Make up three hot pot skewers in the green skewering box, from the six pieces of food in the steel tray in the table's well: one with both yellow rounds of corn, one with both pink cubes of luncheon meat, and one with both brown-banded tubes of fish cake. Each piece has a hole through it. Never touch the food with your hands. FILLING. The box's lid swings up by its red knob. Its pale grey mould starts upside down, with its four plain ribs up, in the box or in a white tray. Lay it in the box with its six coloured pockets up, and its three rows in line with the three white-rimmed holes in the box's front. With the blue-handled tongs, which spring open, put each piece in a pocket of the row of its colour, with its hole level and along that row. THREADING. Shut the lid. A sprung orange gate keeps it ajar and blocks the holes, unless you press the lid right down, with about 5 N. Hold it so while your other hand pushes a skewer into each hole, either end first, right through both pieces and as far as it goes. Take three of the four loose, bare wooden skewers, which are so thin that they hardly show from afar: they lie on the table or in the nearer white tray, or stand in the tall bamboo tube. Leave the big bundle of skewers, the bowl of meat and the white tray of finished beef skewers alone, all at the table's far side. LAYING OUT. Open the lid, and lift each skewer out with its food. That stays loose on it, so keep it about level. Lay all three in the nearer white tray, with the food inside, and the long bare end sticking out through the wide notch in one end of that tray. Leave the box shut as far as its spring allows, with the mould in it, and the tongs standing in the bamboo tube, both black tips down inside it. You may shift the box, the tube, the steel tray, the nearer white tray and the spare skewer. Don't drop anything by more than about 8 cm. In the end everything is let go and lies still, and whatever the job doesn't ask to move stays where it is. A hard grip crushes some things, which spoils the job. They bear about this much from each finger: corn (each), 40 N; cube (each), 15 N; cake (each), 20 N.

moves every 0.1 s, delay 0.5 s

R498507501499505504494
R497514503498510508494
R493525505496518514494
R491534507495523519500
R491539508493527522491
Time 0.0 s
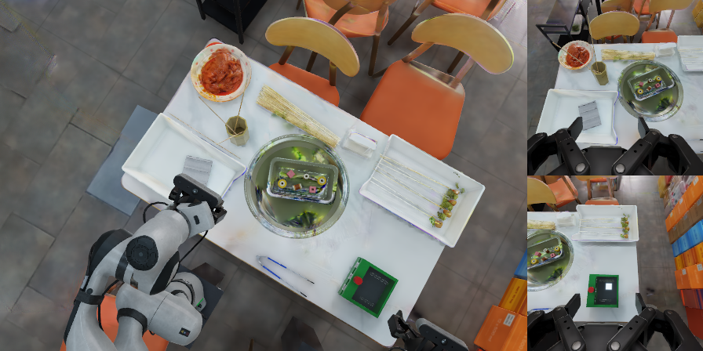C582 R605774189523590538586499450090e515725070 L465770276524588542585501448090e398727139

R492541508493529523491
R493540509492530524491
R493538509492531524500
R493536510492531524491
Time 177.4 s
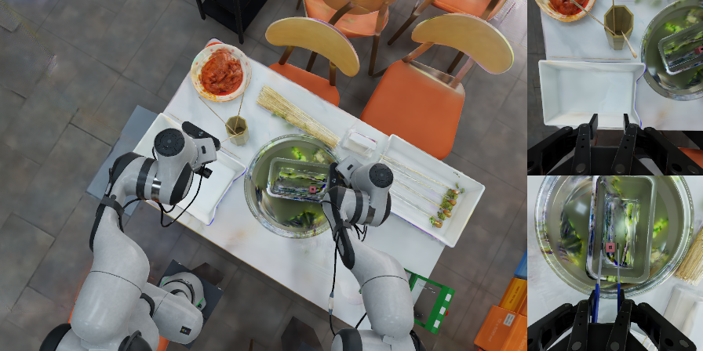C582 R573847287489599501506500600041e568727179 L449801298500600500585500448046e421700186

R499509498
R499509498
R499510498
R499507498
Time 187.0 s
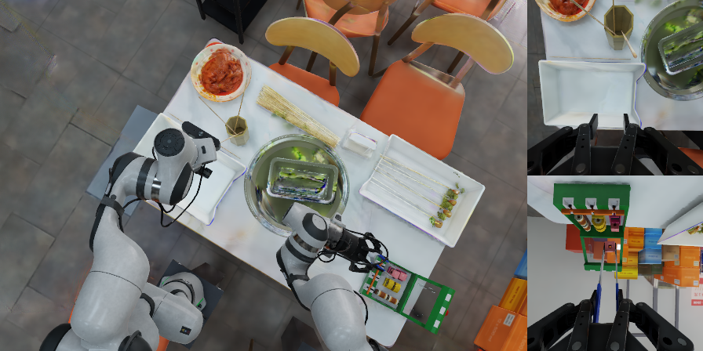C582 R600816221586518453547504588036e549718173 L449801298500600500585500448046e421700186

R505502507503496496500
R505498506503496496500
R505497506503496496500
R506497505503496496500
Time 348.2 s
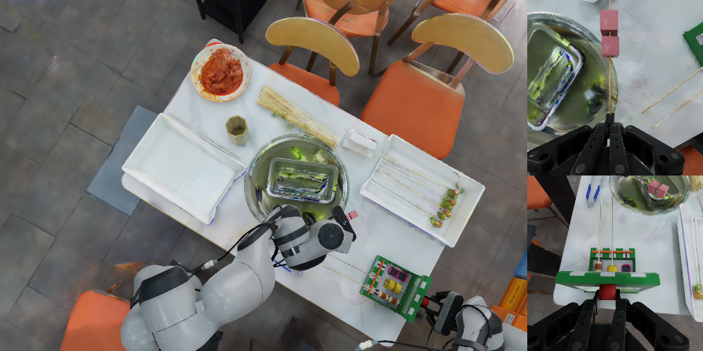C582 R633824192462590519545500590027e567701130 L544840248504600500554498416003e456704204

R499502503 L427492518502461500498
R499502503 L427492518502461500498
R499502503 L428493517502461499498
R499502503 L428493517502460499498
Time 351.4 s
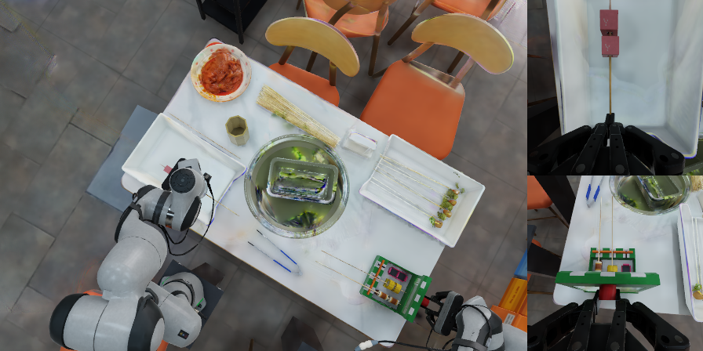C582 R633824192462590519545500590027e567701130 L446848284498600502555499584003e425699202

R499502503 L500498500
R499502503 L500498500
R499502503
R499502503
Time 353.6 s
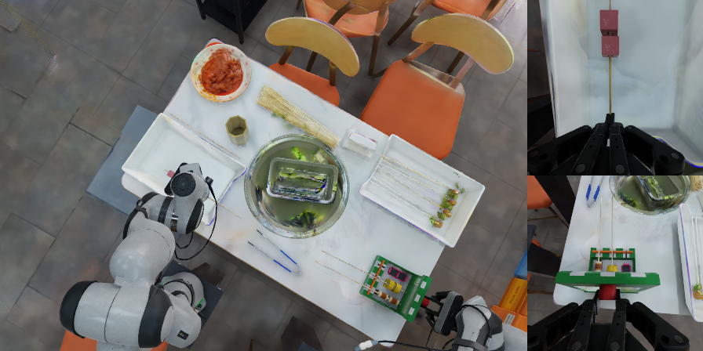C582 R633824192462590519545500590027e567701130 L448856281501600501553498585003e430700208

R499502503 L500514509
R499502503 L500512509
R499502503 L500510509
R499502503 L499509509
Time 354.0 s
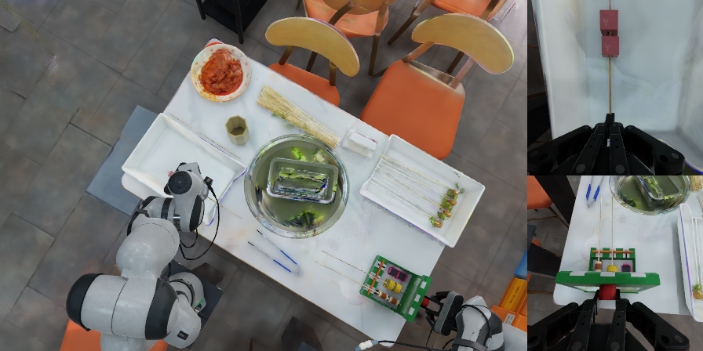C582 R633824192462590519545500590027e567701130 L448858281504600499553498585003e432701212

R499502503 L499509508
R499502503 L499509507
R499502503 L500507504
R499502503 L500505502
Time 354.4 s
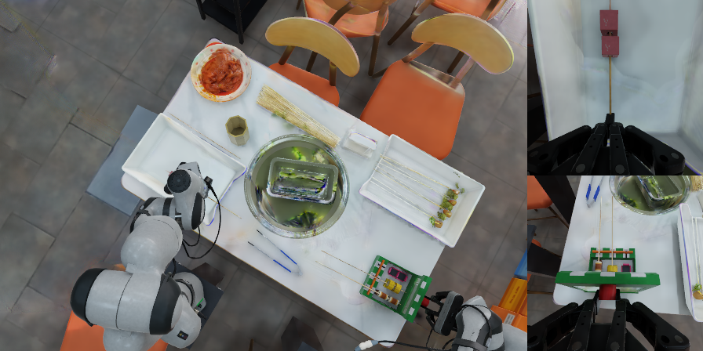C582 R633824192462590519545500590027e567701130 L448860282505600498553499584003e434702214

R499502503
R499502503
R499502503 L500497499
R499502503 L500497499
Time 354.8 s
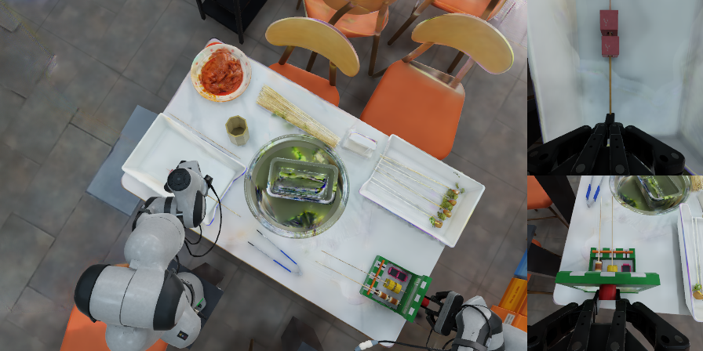C582 R633824192462590519545500590027e567701130 L447861283505600498554499584003e436703216

R499502503 L500497499
R499502503 L500497499
R499502503 L500497499
R499502503 L500497499
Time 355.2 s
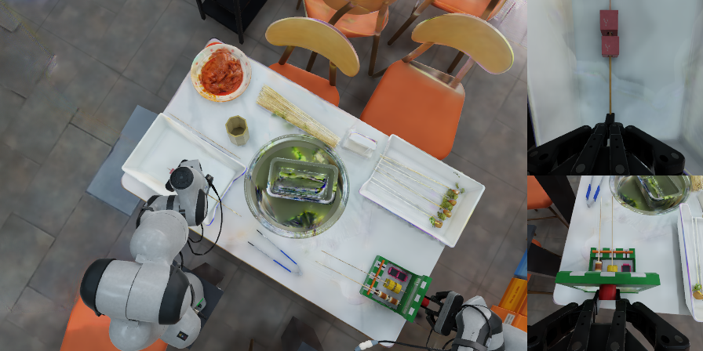C582 R633824192462590519545500590027e567701130 L448863284504600498555500584003e438703218

R499502503 L500497499
R499502503 L500497499
R499502503 L500497498
R499502503 L499498498
R499502503 L499499497
R499502503 L498500497
R499502503 L498500497
R499502503 L499500498
R499502503
R499502503
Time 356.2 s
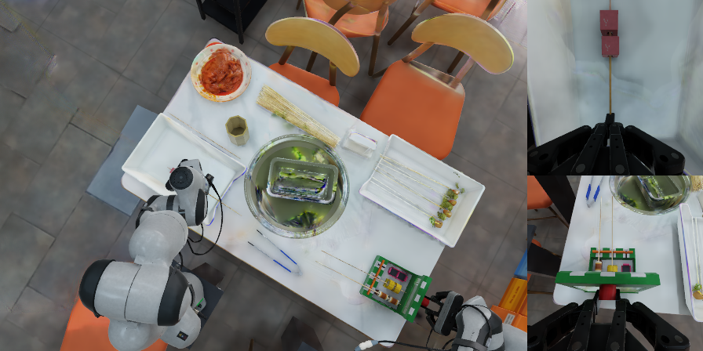C582 R633824192462590519545500590027e567701130 L448862285504600499555499584003e437703218

R499502503
R499502503
R499502503 L500500500499500499514
R499502503 L500500500499500499514
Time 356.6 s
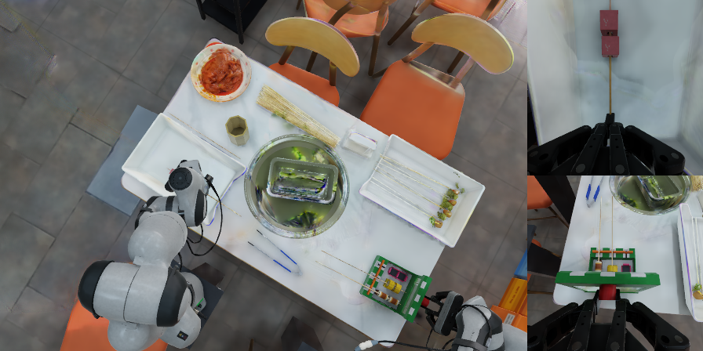C582 R633824192462590519545500590027e567701130 L448862284504600498554499584003e437703217

R499502503 L500500500499500499514
R499502503
R499502503
R499502503
R499502503
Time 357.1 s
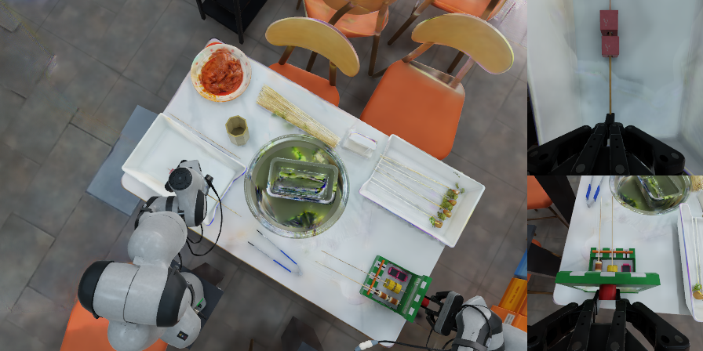C582 R633824192462590519545500590027e567701130 L448862284505600498555499584008e437703217

R499502503
R499502503
R499502503
R499502503
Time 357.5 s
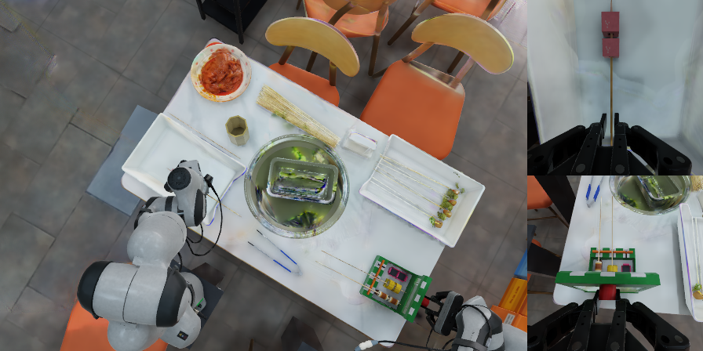C582 R633824192462590519545500590027e567701130 L447862283505600498555499584016e437703217

R499502503 L500492500
R499502503 L500483500
R499502503 L502463500500501501500
R499502503 L503447499501501501500
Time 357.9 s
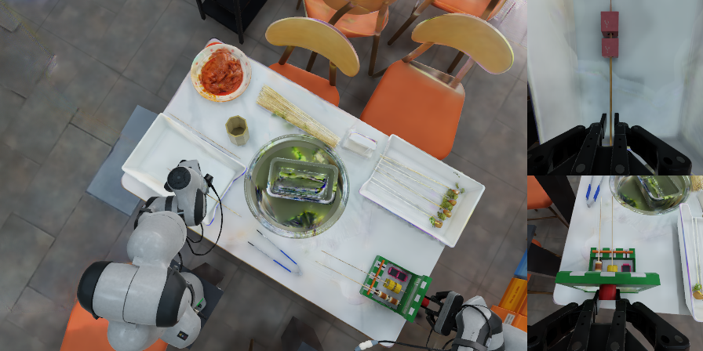C582 R633824192462590519545500590027e567701130 L448862284505600498554499584016e436703217

R499502503 L523448495501511500500
R499502503 L541457490502521500500
R499502503 L556474485501529500500
R499502503 L566489482501534502500
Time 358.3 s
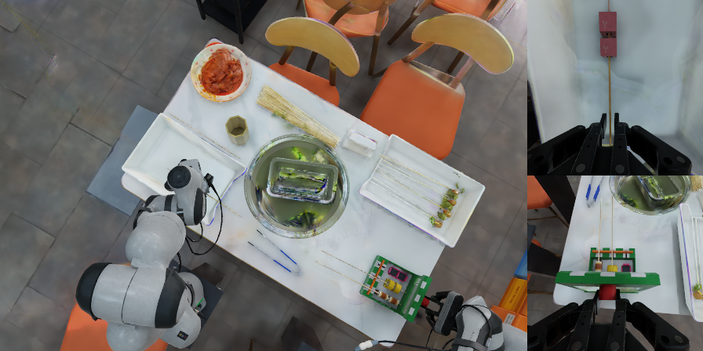C582 R633824192462590519545500590027e567701130 L448860284505600497556500583016e435702215

R499502503 L568498480501537503500
R499502503 L568501481500537503500
R499502503 L567502481500538503500
R499502503 L568503481500537503500
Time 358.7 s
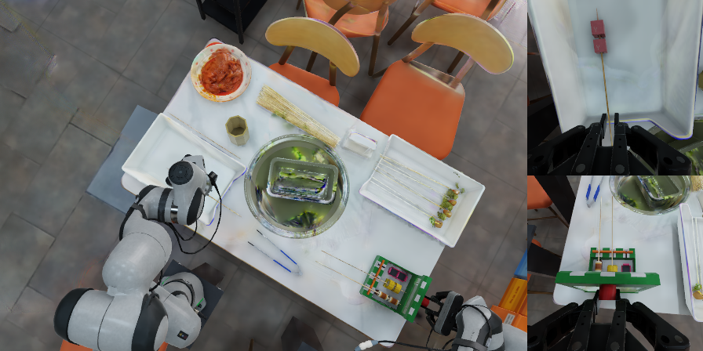C582 R633824192462590519545500590027e567701130 L455846283506600496565499576016e427700204

R499502503 L569504480500537503500
R499502503 L571506479499537503500
R499502503 L571506478499537503500
R498502503 L571507477499537503500
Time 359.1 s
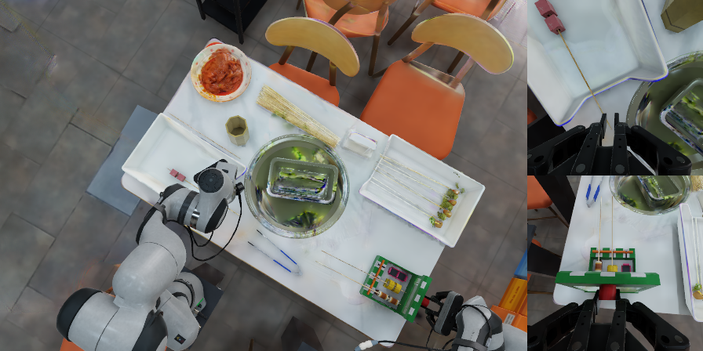C582 R633824192462590519545500590027e567701130 L475842276505600495588498547016e429699201

R499502503 L570507475499537503500
R499502503 L570507473499536503500
R498502503 L569507472499536502500
R499502503 L568507471499536502500
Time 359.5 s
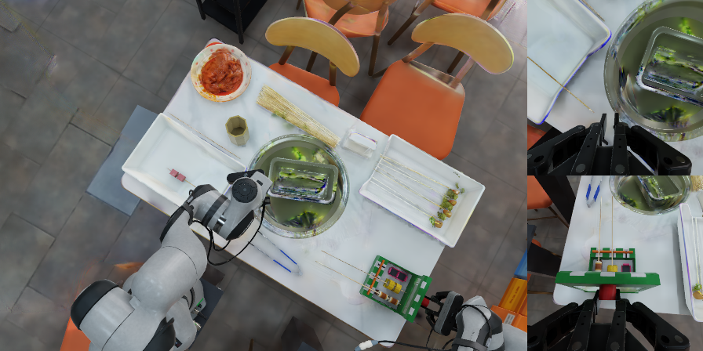C582 R633824192462590519545500590027e567701130 L495840269502600495600498510016e434700202

R499502503 L567507470499537502500
R498502503 L566508469500537503500
R498502503 L564508469500537503500
R498502503 L563509470501537503500
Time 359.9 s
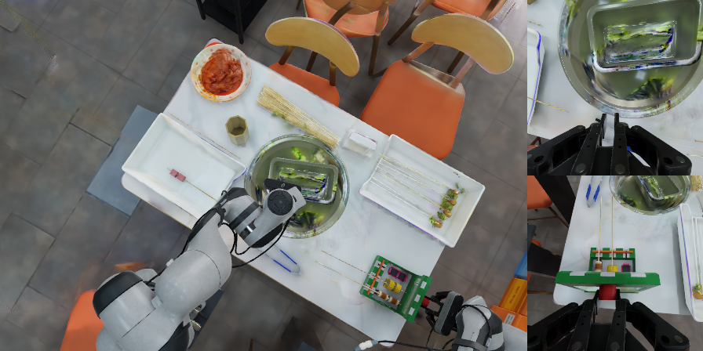C582 R633824192462590519545500590027e567701130 L515839261499600495596500472016e442701204

R498502503 L561509471501537503500
R498502503 L559509472502537503500
R498502503 L558509471502537503500
R498502503 L557509471502537503500
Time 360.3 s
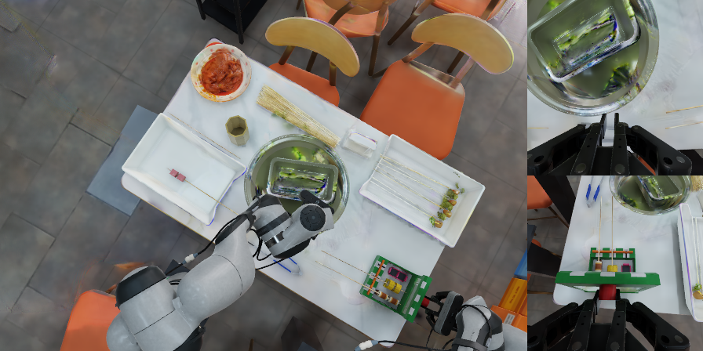C582 R633824192462590519545500590027e567701130 L534837250497600494578499438016e451703205

R498502503 L557509470502538502500
R498502503 L557510470502538502500
R498502503 L555510470502537502500
R498502503 L554511470502537502500
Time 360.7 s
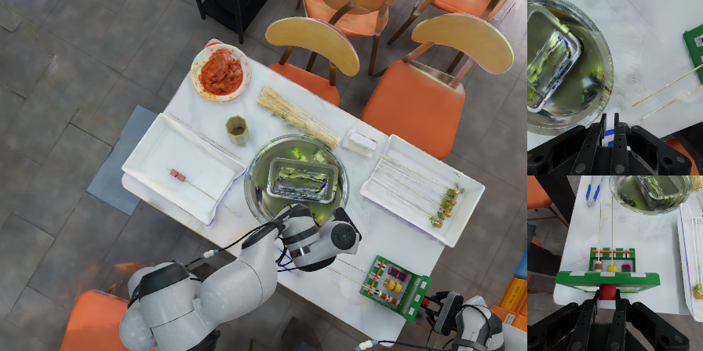C582 R633824192462590519545500590027e567701130 L551836240495600495550498413016e459706206

R498502503 L553511470502537502500
R498502503 L552511469502537502500
R498502503 L549517472502533502500
R498502503 L546522474502530502500
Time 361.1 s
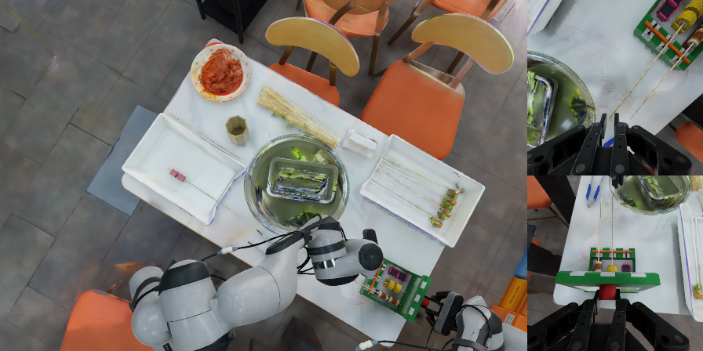C582 R633824192462590519545500590027e567701130 L566834229494600498514499401016e467710206

R498502503 L538531481502521502500
R498502503 L530537486501514502500
R498502503 L523538492502507501500
R498502503 L518536495502504501500
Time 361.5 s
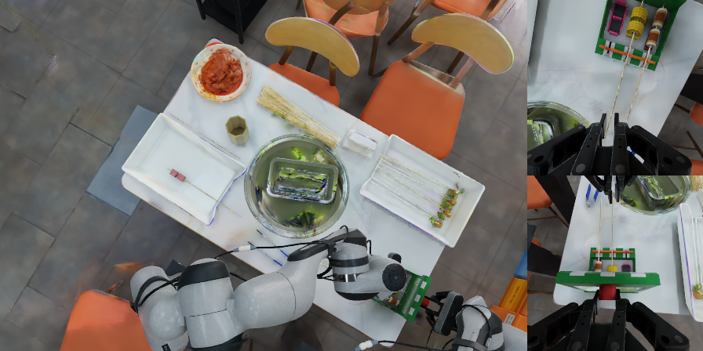C582 R633824192462590519545500590027e567701130 L579833220493600501476499403016e475715206

R498502503 L514528497502503500500
R498502503 L512520497
R498502503 L511515498502502499500
R498502503 L510513498503501499500
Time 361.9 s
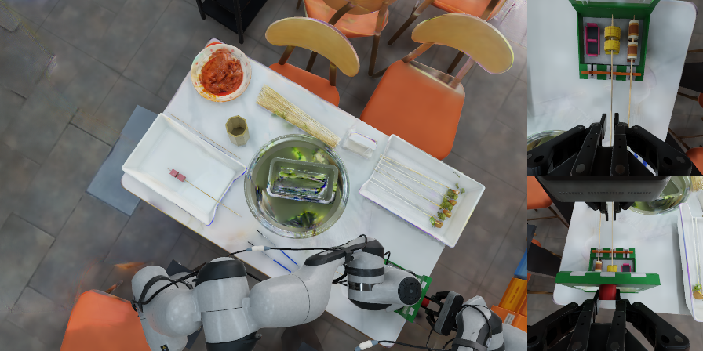C582 R633824192462590519545500590027e567701130 L588837214493600502456498410016e483721207

R498502503 L509513497503501499500
R498502503 L508514497
R498502503 L508513496
R498502503 L506511497
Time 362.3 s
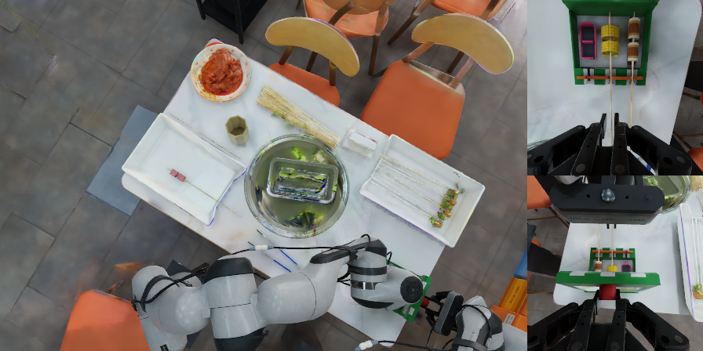C582 R633824192462590519545500590027e567701130 L590842213491600501455497411016e486724208

R498502503 L505506499
R498502503 L502501501
R498502503 L500498502
R498502503 L499496502
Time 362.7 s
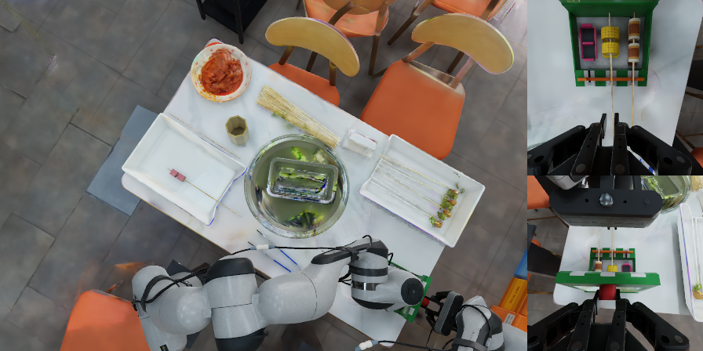C582 R633824192462590519545500590027e567701130 L590843213492600503453499412016e487725207

R498502503 L498497501
R498502503 L497498501
R498502503 L497498501
R498502503 L497498501
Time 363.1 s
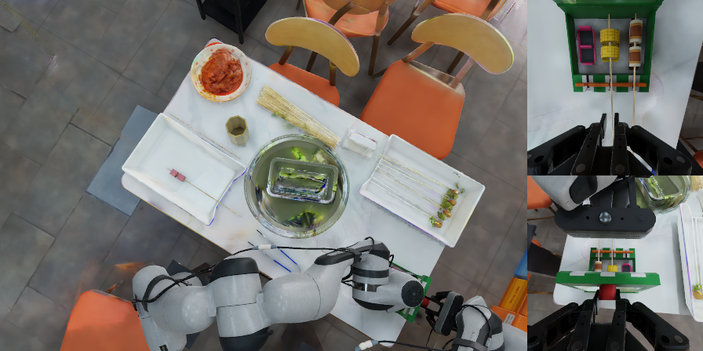C582 R633824192462590519545500590027e567701130 L592846212492600504453500412016e489727207

R498502503 L497498501
R498502503 L497498501
R498502503 L497498501
R498502503 L496499501
R498502503 L496499500
R498502503 L496500500
R498502503 L496500500
R498502503 L497500500
R498502503
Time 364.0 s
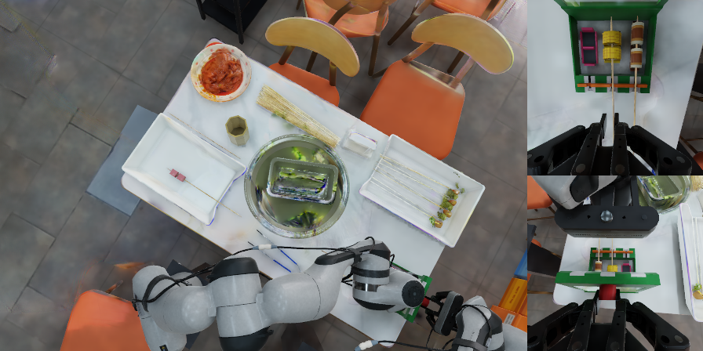C582 R633824192462590519545500590027e567701130 L593845213493600504454500411016e489727207

R498502503
R498502503
R498502503
R498502503
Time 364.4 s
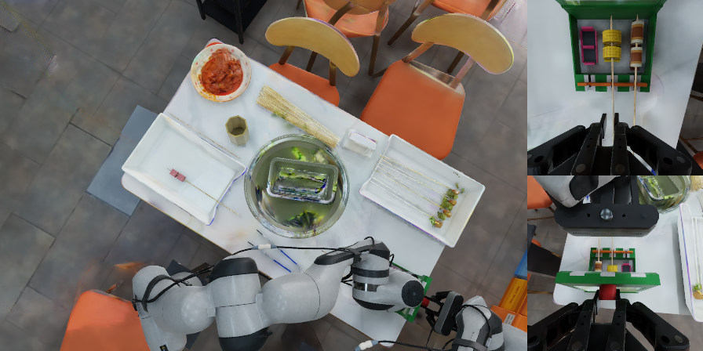C582 R633824192462590519545500590027e567701130 L592845213493600504454500411016e489727207

R498502503 L499508499500499500500
R498502503 L498514498
R498502503 L499515498500498500500
R498502503 L501517499
R498502503 L504518499
R498502503 L506519500
R498502503 L507518500
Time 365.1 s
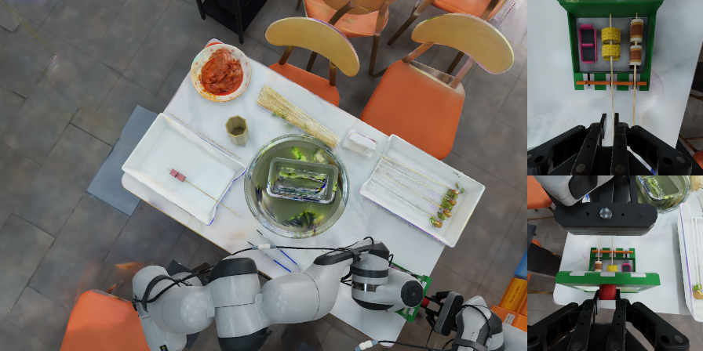C582 R633824192462591519545500590027e567701130 L591846213492600504454500411016e488726207

R498502503 L508518499
R498502503 L508518499
R498502503 L508518499
R498502503 L508517500
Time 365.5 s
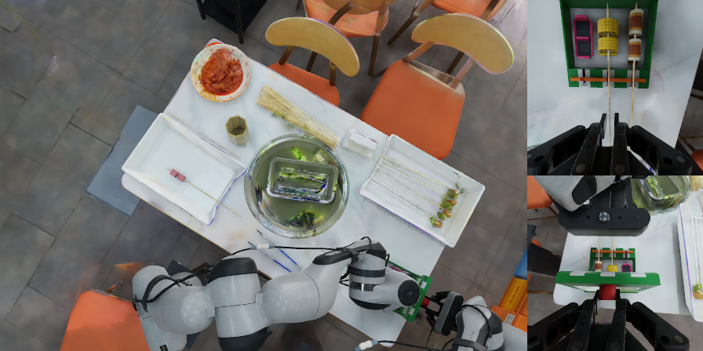C582 R633824192462591519545500590027e567701130 L589849212491599504455499411016e489727208

R498502503 L508514500
R498502503 L508511500
R498502503 L508508499
R498502503 L508507499
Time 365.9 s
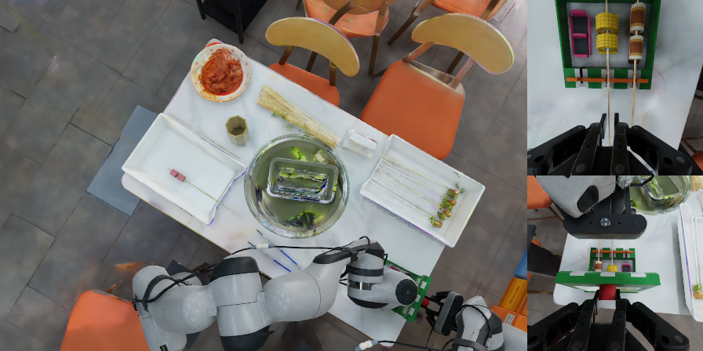C582 R633824192462591519545500590027e567701130 L589852212491600504455499411016e489727208

R498502503 L507506499
R498502503 L506505499
R498502503 L505503499
R498502503 L504501500
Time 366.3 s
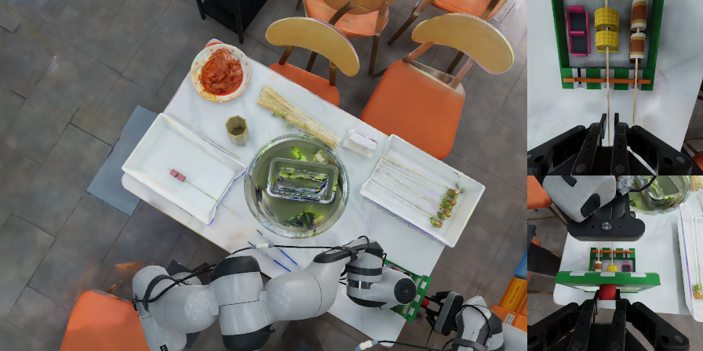C582 R633824192462591519545500590027e567701130 L589854213491600504455499411016e490728208

R498502503 L504499500
R498502503 L503498501
R498502503
R498502503
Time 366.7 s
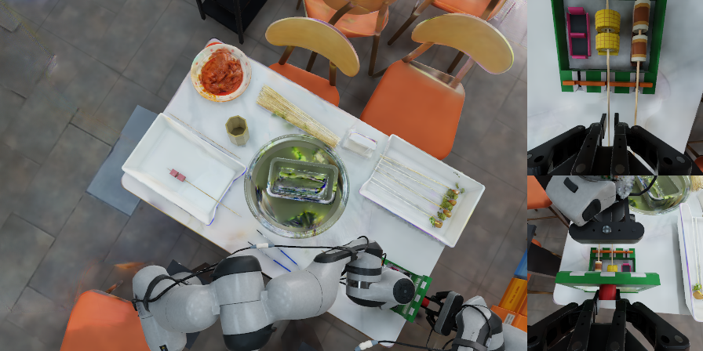C582 R633824192462591519545500590027e567701130 L590856212492600504455500411016e491729208

R498502503 L498500500
R498502503 L497500500
R498502503 L497500500
R498502503 L498500500
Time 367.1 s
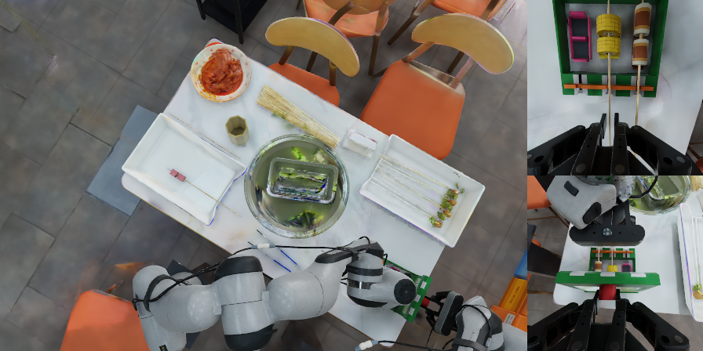C582 R633824192462591519545500590027e567701130 L591856212493600504455500411016e491730208

R498502503 L498500500
R498502503
R498502503
R498502503 L499499500500500500484
R498502503 L500499500500500500484
R498502503 L500499500500500500485
R498502503
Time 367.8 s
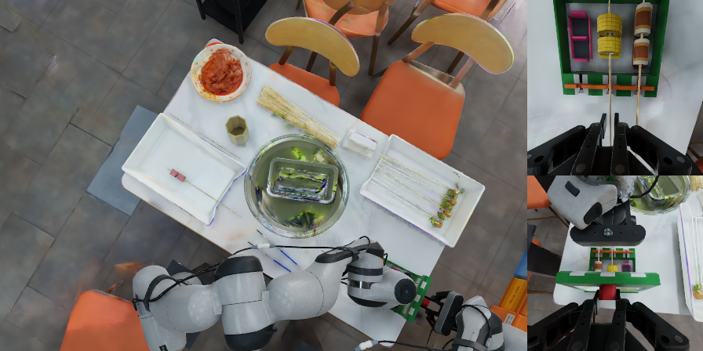C582 R633824192462591519545500590027e567701130 L591856212492600504455500410016e491730208

R498502503
R498502503
R498502503
R498502503
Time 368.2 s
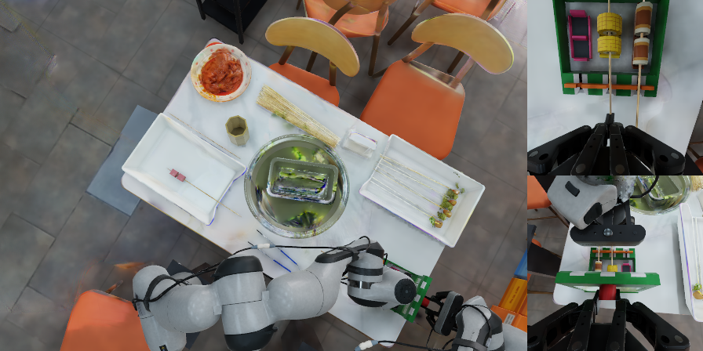C582 R633824192462591519545500590027e567701130 L591856212492600504455500410002e491730208

R498502503
R498502503
R498502503 L500493499
R498502503 L500487500
R498502503 L498480500499500499498
R498502503 L497474500
R498502503 L491467501497500495498
R498502503 L486462503495500492498
R498502503 L482464503493500490498
R498502503 L478467502493501490498
R498502503 L479479500494501492498
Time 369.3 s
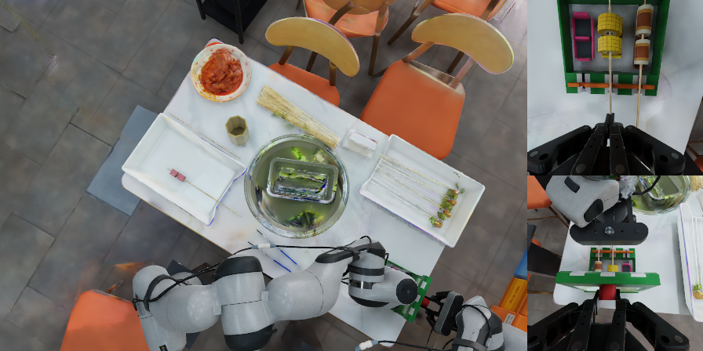C582 R633824192462591519545500590027e567701130 L591853213492600505456500410003e491729208

R498502503 L483489497495502495498
R498502503 L488496493496502497498
R498502503 L493500492496502497498
R498502503 L496500492496501497498
